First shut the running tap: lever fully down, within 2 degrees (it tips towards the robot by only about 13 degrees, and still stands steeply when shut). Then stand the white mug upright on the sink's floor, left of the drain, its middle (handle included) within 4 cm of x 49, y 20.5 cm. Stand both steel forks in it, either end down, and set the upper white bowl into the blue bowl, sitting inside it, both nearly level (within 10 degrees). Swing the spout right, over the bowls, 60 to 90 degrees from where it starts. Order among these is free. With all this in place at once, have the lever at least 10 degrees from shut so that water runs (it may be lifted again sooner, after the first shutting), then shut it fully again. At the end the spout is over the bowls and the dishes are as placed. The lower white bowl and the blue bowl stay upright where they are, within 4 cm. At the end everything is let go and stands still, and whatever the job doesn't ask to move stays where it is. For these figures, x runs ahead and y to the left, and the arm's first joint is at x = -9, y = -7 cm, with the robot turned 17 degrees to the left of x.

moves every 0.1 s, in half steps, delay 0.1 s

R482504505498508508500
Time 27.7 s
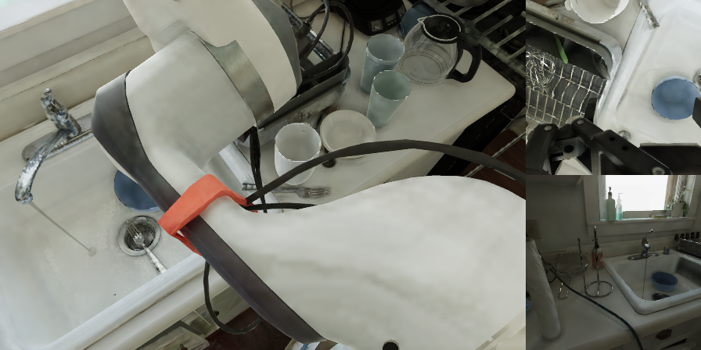C563 R486624345505595530444528422084e547560224

R462508510494516513500
R435514517492528523500
R413516528490536530500
R401518535489540532500
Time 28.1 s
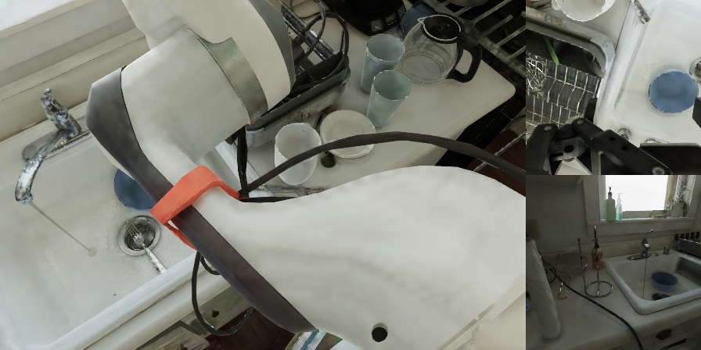C563 R482625345501596528436522426084e545559226

R396518540489542534500
R396516540487542534500
R396516540487542534500
R396514540489544534500
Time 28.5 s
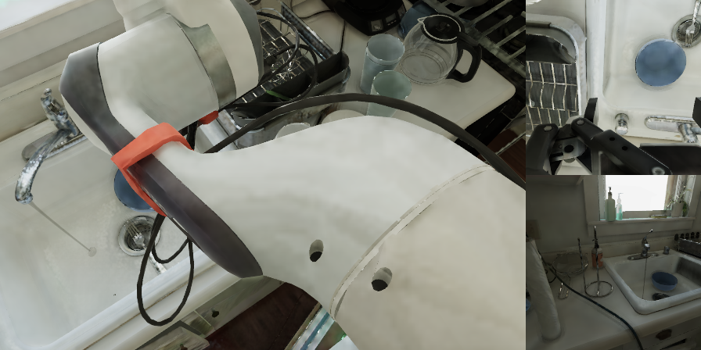C563 R467629349489597521419504442084e538557234

R396514540489544534500
R396514538488544536500
R396514538488544536500
R398514538488544536500
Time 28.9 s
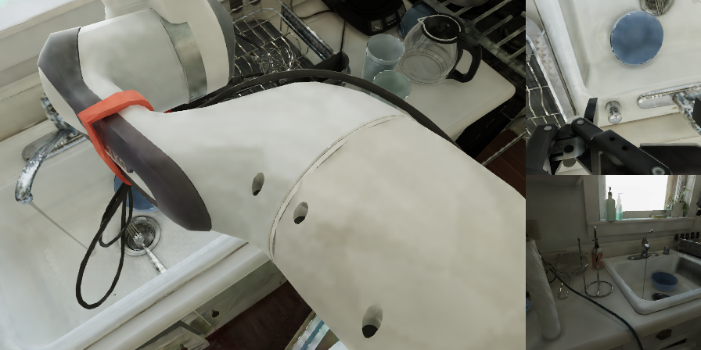C563 R454632353478596519410488459084e533556240

R399514537487544534500
R397514536487544534500
R397514536487542534500
R396516538489542534500
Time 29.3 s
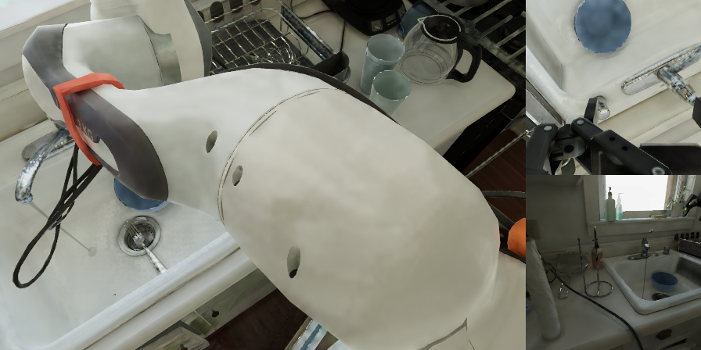C563 R440635357466592519407470480084e527556246

R396516538489544534500
R398516538488544536500
R399516537486544536500
R399516537486544536500
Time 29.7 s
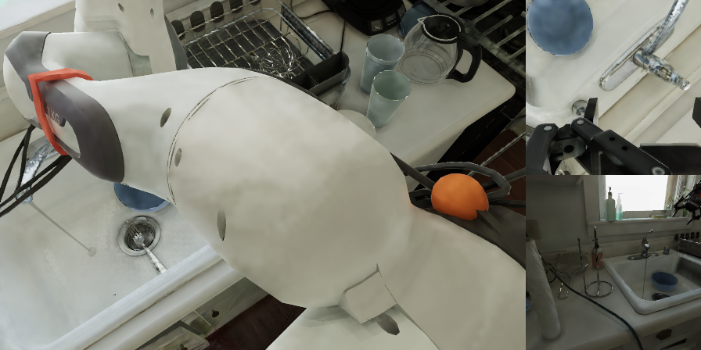C563 R426638361455586522412453502084e520557251

R398514538487544534500
R400516539489542532500
R409516537490538530500
R423514533491532526500
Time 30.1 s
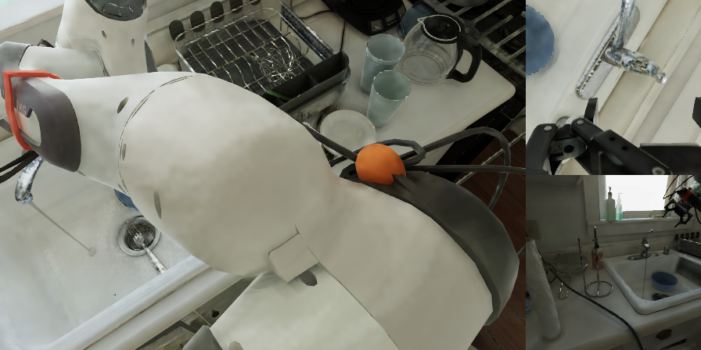C563 R412641365446580527423440523084e513559256

R438516531493524519500
R453516529496516514500
R462514525498510508500
R467512522498508506500
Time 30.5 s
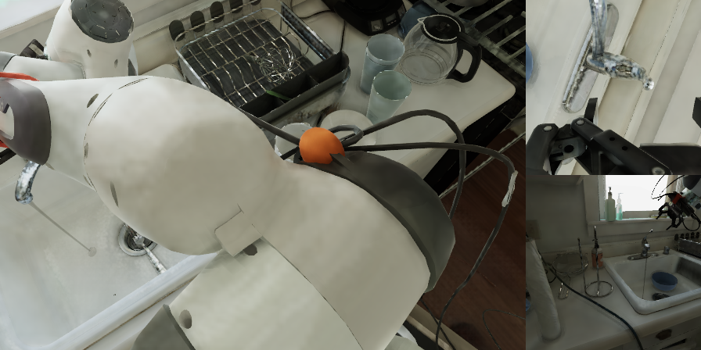C563 R404645368443576530431435533084e507562261

R472510519500506506500
R472508517500506506500
R475508514500506506500
R475508514501504504500
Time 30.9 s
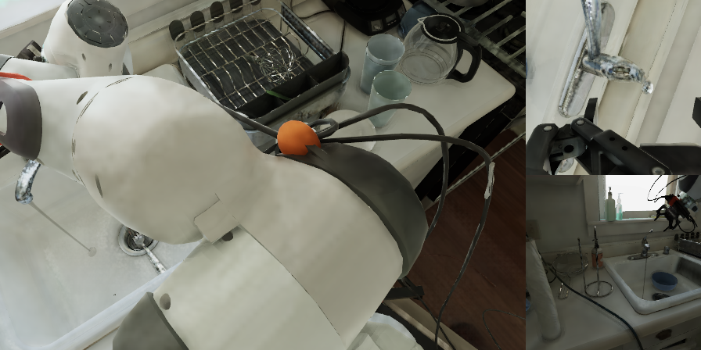C563 R401647370443576531433435535084e504563263

R477506515501504504500
R480502511
R485500510
R488498507
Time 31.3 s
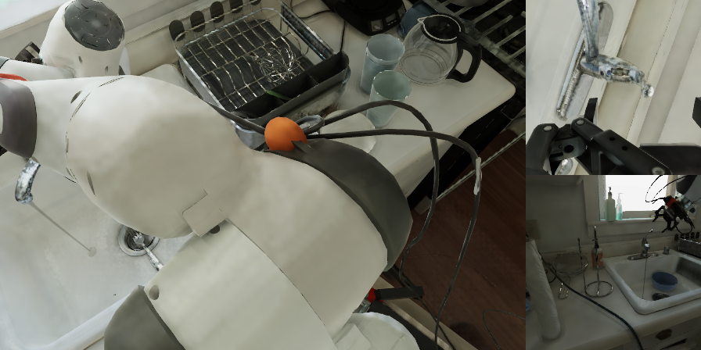C563 R400648371442576531433435536084e503564264

R490496508
R490494506
R490494506
R493496504
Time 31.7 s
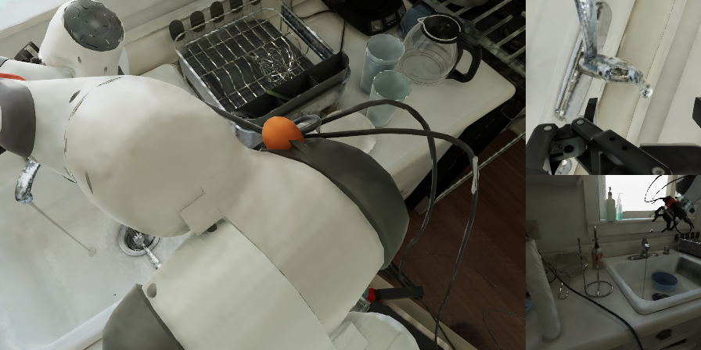C563 R399648371442575532434434536084e502564264

R495500503
hold
hold
hold
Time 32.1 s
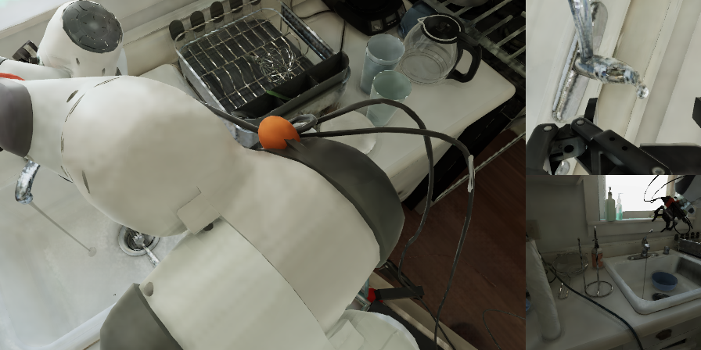C563 R398648371442575532435433537084e502564265

hold
hold
hold
hold
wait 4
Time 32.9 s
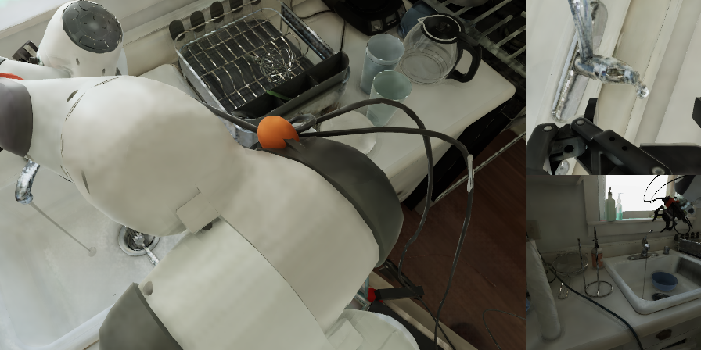C563 R398648372442575532435433536084e502564265

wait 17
R487518503500500500471
R471538507500500500471
R477554502500500500473
R485562500500500500483
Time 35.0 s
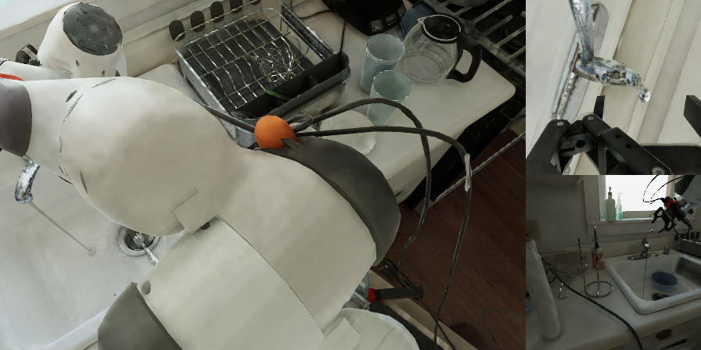C563 R397650371441575532435433536067e501565265

R504554499502500501493
R520542495
R524526496
R529524491
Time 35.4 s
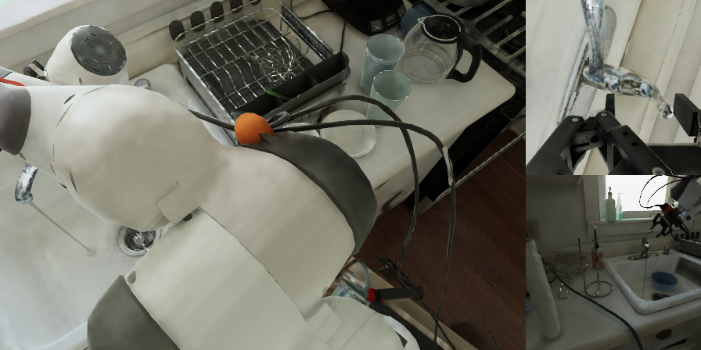C563 R396656370440574532435432536055e499566267

R534526491
R537530487
R534528491
R534530491
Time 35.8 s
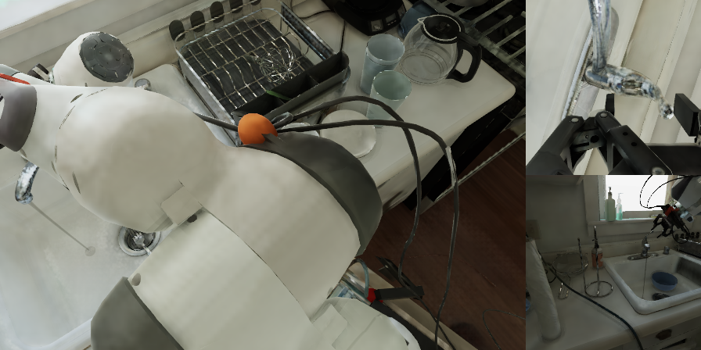C563 R398657369440573532436432535055e499566266

R531530492
R533532493
R533534493
R531532494
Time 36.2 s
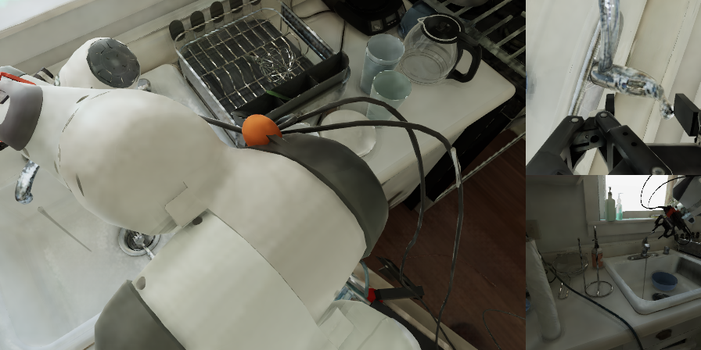C563 R400658368439573532436432535055e500565266

R528530495
R523526498
R519524499
R518522501
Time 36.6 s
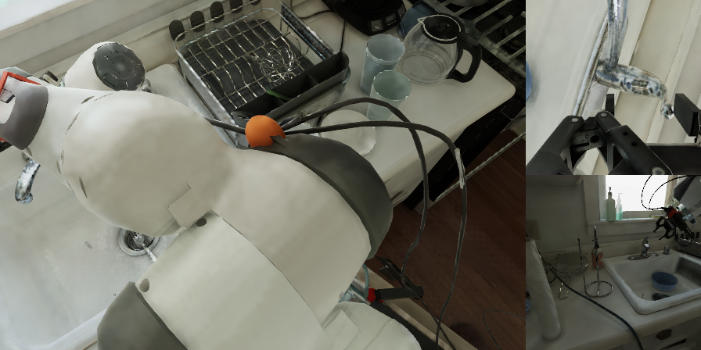C563 R401659367440573532436432535055e501565265

R516522500
R516522500
R510518501
R508518500
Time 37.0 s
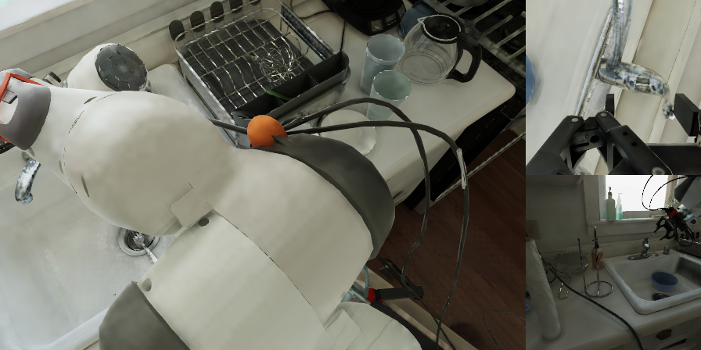C563 R402660367440573532436432535055e501565266

R506512502
R499500504
R493490504
R489486501
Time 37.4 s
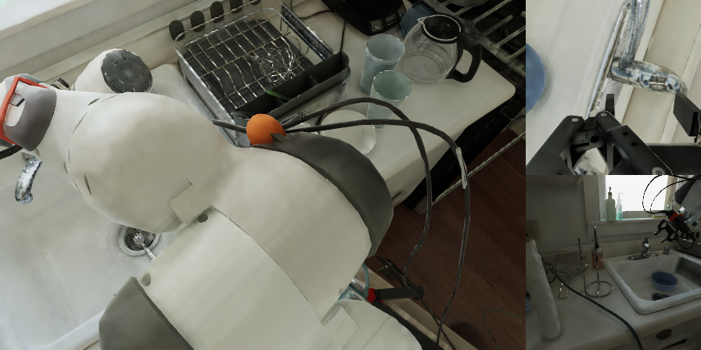C563 R405664367442575532435434537055e501565266

R489486501
R491486502
R493488502
R497492503
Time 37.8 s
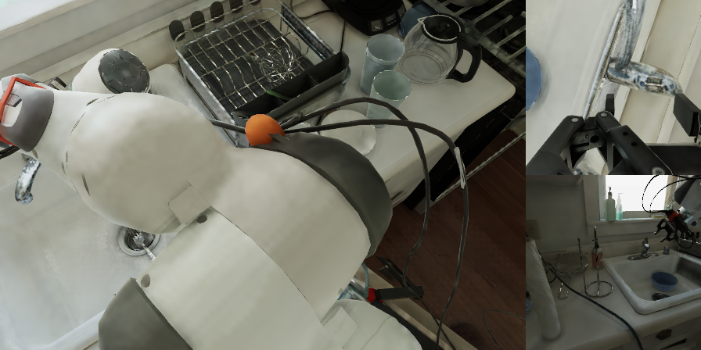C563 R404663367441574532435433536055e501565266

R498494501
R499496502
hold
hold
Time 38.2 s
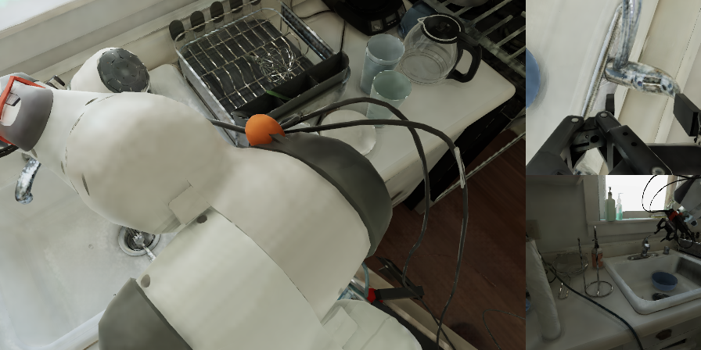C563 R403663367441574532435433536055e501565266

hold
hold
hold
hold
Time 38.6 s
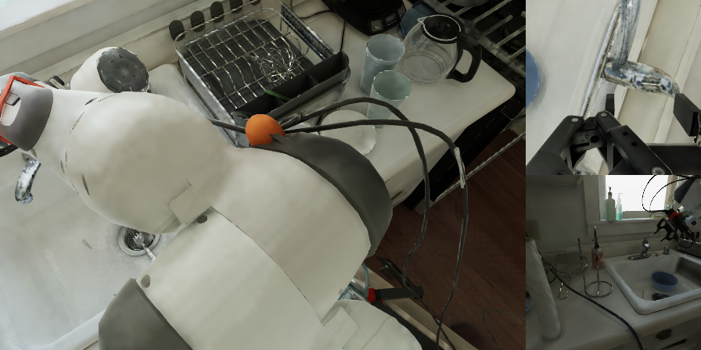C563 R403662367441574532435433536055e501565266

hold
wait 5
R505504497
R507510496
R510510494
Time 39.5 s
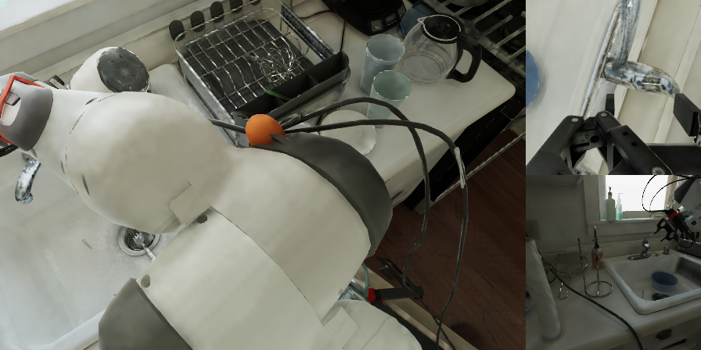C563 R403662367441574532435433536055e501565266

R508510494
R508510494
R507510491
R507510491
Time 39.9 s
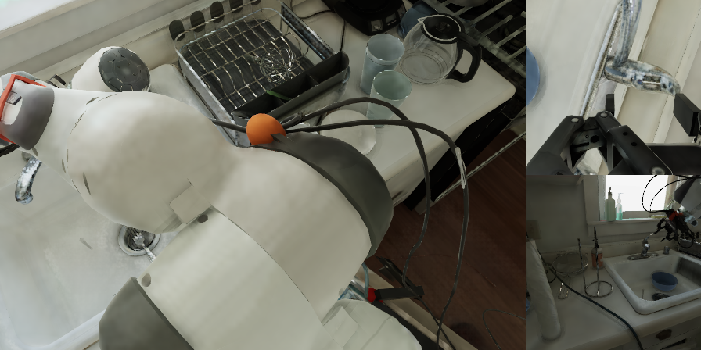C563 R404662367441574533435433535055e501565266

R505510491
R505510491
R502508492
R500504494
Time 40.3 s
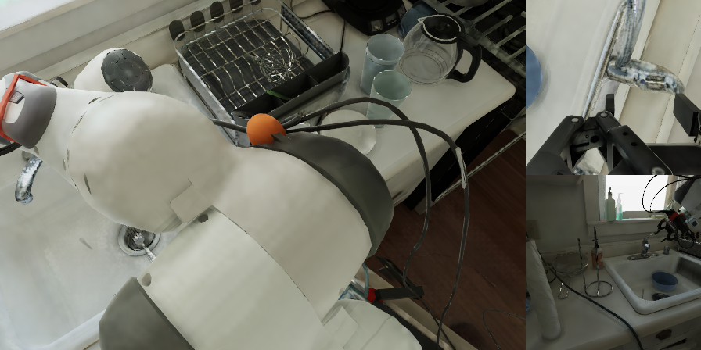C563 R404663367441574532435433536055e501565266

R499500496
R497498495
R497498497
hold
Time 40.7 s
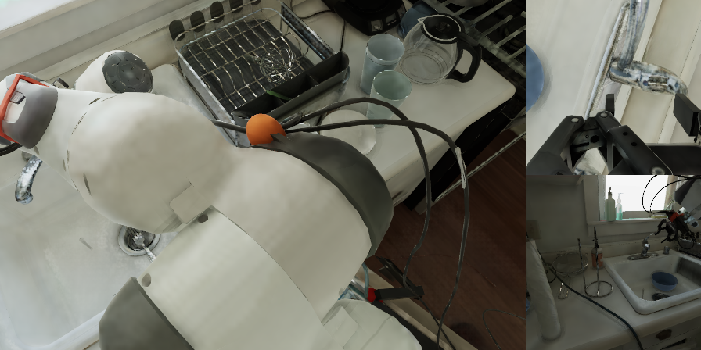C563 R404664367441574532435433536055e501565266

hold
hold
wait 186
R507480498
R514462495
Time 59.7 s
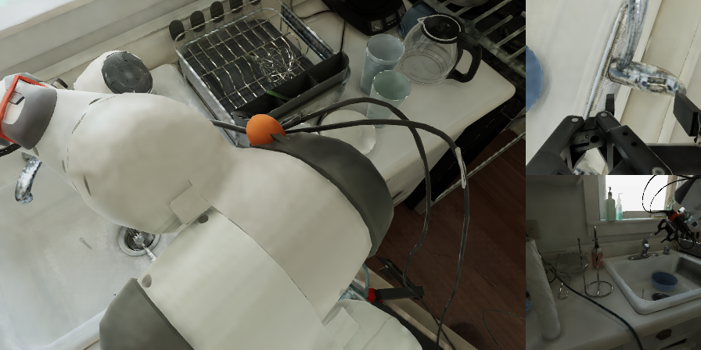C563 R404664366441574532435433536055e501565266

R495450511
R480446521
R477460516
R468490518
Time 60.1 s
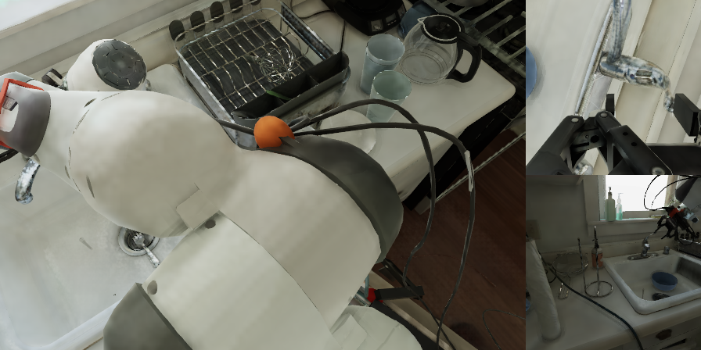C563 R403657369442574534435433535055e502565265

R468514518
R467528522
R477532516
R486530513
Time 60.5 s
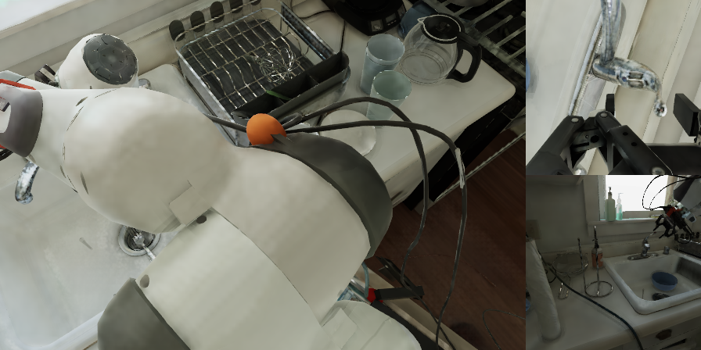C563 R400659370442574533435433536055e500565266

R493522509
R496512507
R499510504
R503514503
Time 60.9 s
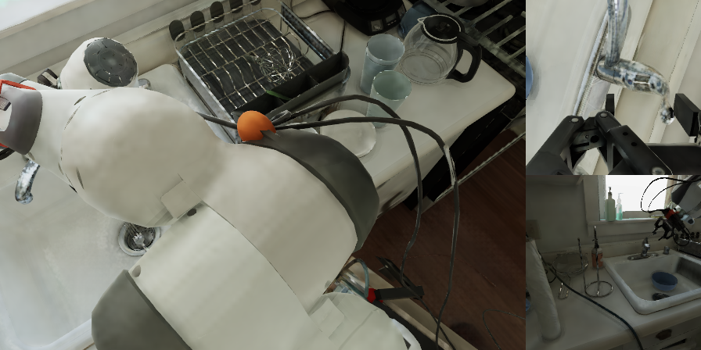C563 R400661370442575533435434536055e499566268

R506518500
R511522499
R513524497
R513524497
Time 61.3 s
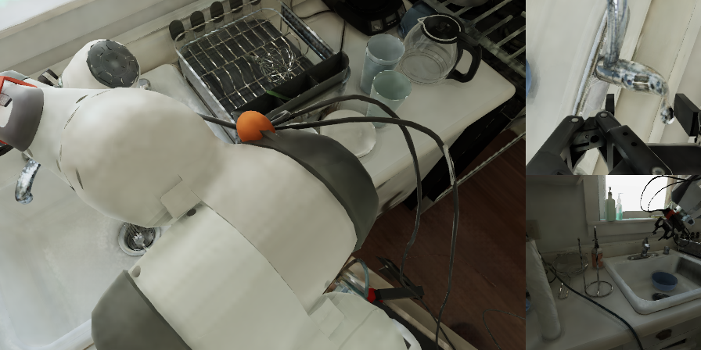C563 R400661370441574533435433536055e499566268

R513524497
R513524497
R513524497
R513524497
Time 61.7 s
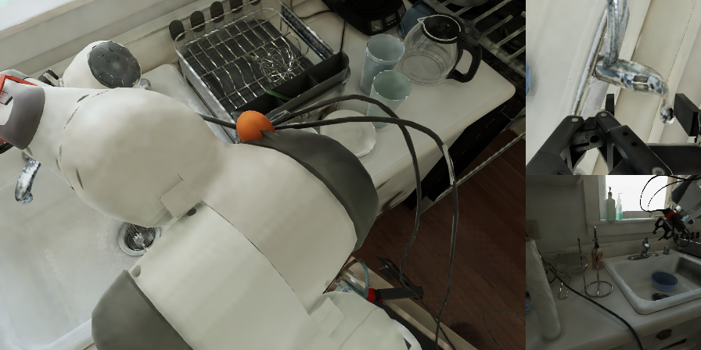C563 R400661370441574533436432536055e499566268

R513524497
R513522497
R513522497
R513524497
R513522497
R513522497
R513522497
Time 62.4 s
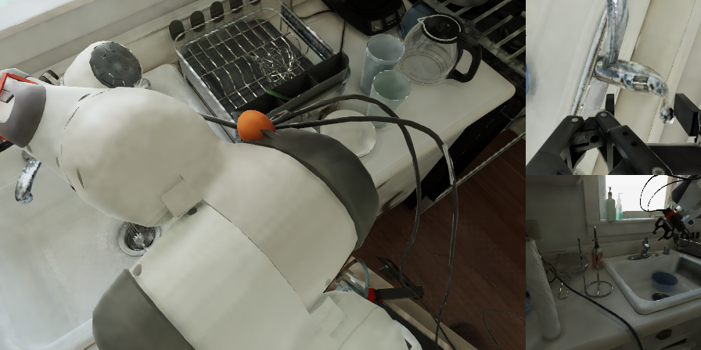C563 R400661370441573533436432536055e499566268

R513522497
R513522497
R513522497
R513522497
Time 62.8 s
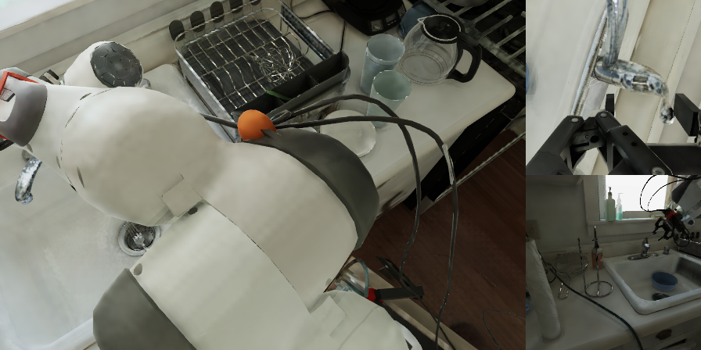C563 R400661370440573533436432535055e499566268

R513522497
R513522497
R513522497
R513522497
R513522497
R513522497
R513522497
R513522497
R513522497
R513522497
R513522497
R513522497
R513522497
R513522497
R513522497
R513522497
R513522497
R513522497
R513522497
R513522497
R513522497
R513522497
R513522497
R513522497
R513522497
R513522497
R513522497
R513522497
R513522497
R513522497
R513522497
R513522497
R513522497
R513522497
R513522497
R513522497
R513522497
R513522497
R513522497
R513522497
R513522497
R513522497
R513522497
R506498502
R499474504
R521444483496496493513
R542414460497492489513
R530424438493482479510
R512444418491474473500
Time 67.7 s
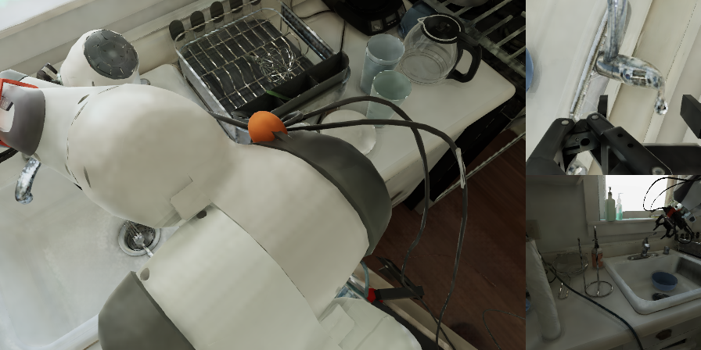C563 R402657369443576532432435534067e501565266

R491472412491470466500
R477496417492470462500
R470506428492468461500
R466504437492468461500
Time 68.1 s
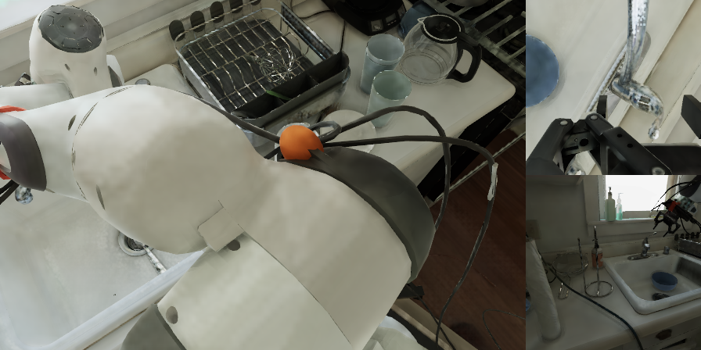C563 R402655356453586520417449524068e505562261

R462500448492468461500
R458500455495468459500
R455502459495468459500
R452504462497470460500
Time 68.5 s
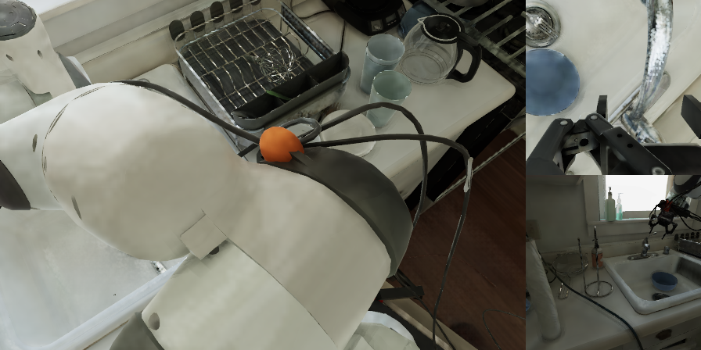C563 R398657345469595508406468509068e502563261

R460500479498480470500
R462498486499482473500
R470496488499484475500
R472492488500484477500
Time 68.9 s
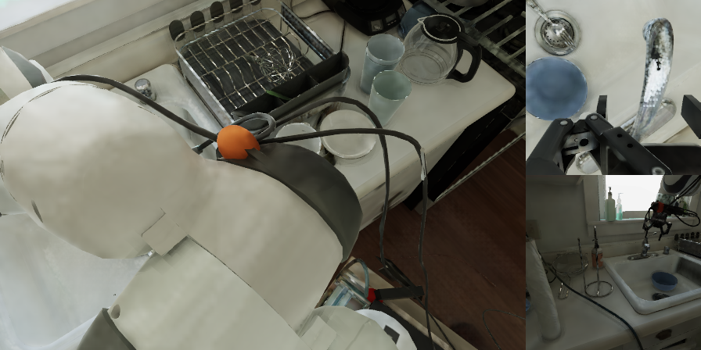C563 R394660338483598502402483497068e496566264

R472490490501486480500
R476488498502490484500
R480486499502492486500
R484486500501492488500
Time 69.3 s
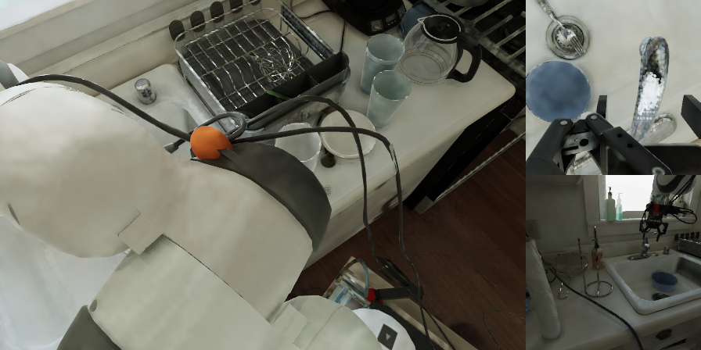C563 R391661335491600500401491491068e492569265

R484486498502492486500
R482486497502490486500
R481488495502490486500
R482486499503492490500
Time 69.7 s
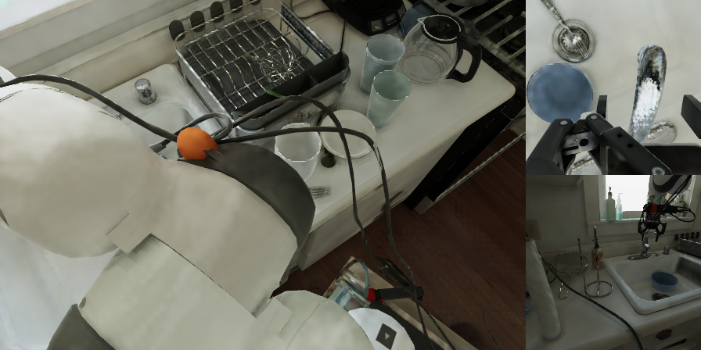C563 R390662333496600499401496487068e489570266

R486486505504494493500
R489484509504496495500
R493482511504496495500
R493480511504498495500
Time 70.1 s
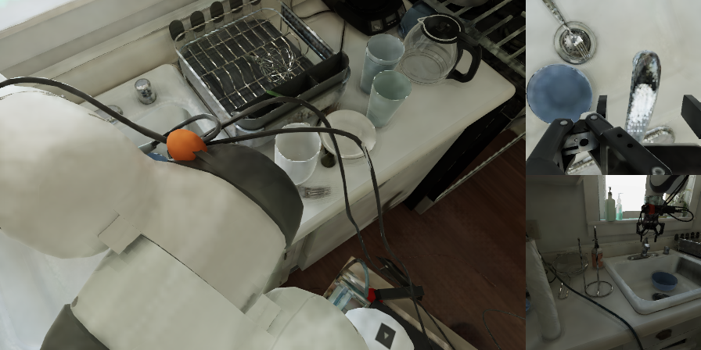C563 R389662332498600498401498485068e487572266

R493482511503498497500
R493484509
R495490505
R497496503
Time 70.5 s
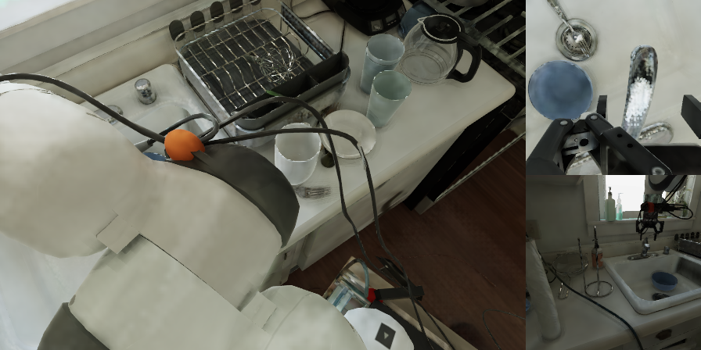C563 R388660333499600499401499484068e487572267

R499500502
hold
R504502501
hold
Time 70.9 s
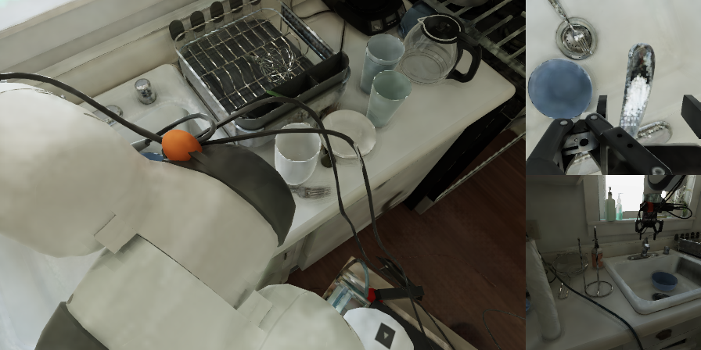C563 R388660333500600499401500484068e486573267

hold
hold
hold
hold
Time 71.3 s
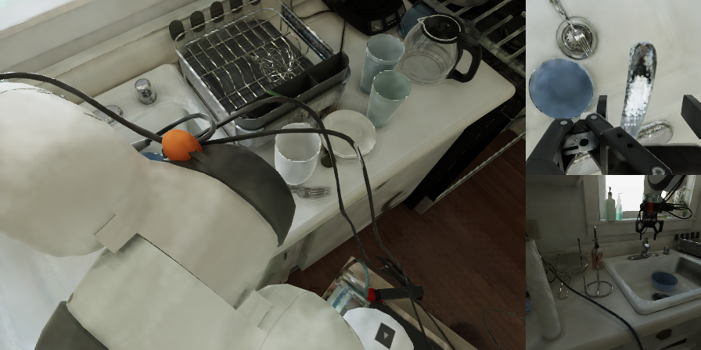C563 R388660333500600500401500484068e486573267

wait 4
R499526498
R499552498
R506580500500496500500
R514598504501490502500
R540578513501478502500
R565548520503468503500
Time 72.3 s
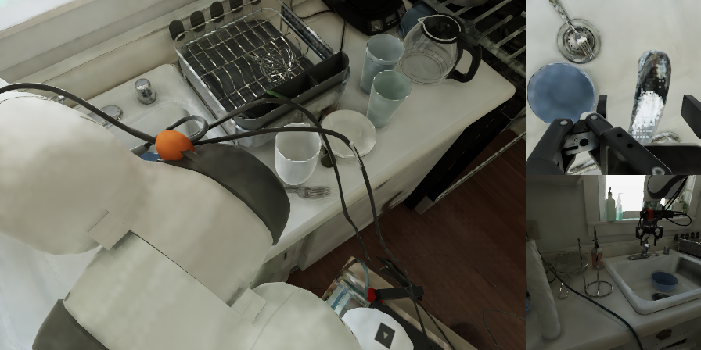C563 R390670332502600499402501482068e485574268

R569518521503470505500
R579500528503466505500
R587492530503464505500
R577492527503466505500
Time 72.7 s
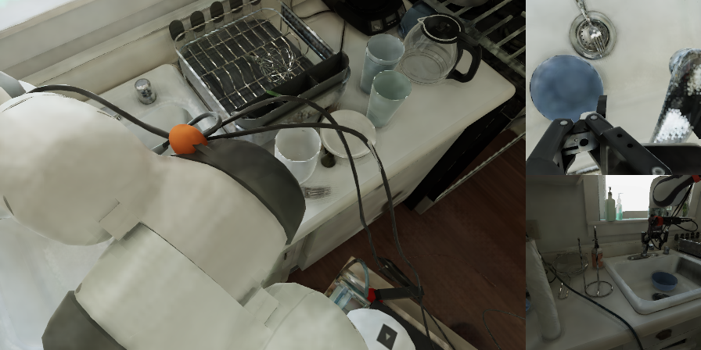C563 R398675336502600499405502468068e488572268

R580494534503466505500
R580496541503462505500
R569498537503466505500
R568500548503464505500
